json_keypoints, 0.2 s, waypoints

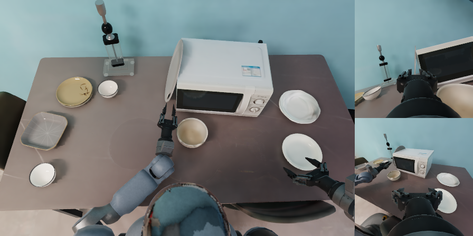R 294 -454 254, 73 31 -60, 37 -93 -4, 103. L 612 22 167, 99 -11 7, -9 -97 -24, 33. Camera 15 19 1121, 48 -3 -87, -2 -100 2
{"right": {"points": [206.3, -491.5, 326.5, 271.7, -396.6, 256.4, 317.0, -511.0, 251.9]}, "left": {"points": [492.8, 35.5, 159.1, 609.5, -3.1, 160.6, 614.3, 47.8, 173.3]}}

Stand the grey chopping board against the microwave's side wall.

{"done": true}
